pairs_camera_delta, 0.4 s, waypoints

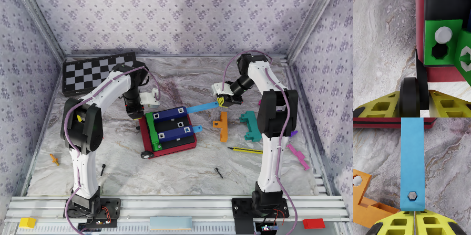R 184 -59 1040, -54 53 66, -26 -85 46, 0. L -166 -19 1017, -1 51 86, 26 84 -49, 22. Camera 953, 0 -50 -86

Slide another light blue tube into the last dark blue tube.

R: position x=-5 y=+1 z=+1 rotation rx=-0.6 ry=+0.1 rz=+0.2 | L: position x=+2 y=+1 z=+0 rotation rx=+0.4 ry=+0.8 rz=+0.6 grip=-16
